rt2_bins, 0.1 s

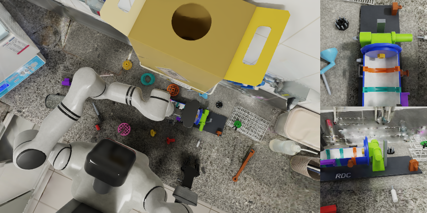R 129 -298 32, 87 0 -50, 0 -100 1, 26. L 284 -132 103, 2 -25 -97, -100 -8 0, 24. Camera 216 -84 933, 10 4 -99, 41 -91 0

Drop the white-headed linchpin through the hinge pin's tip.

0 136 128 128 128 128 128 149 128 128 128 128 128 128 154
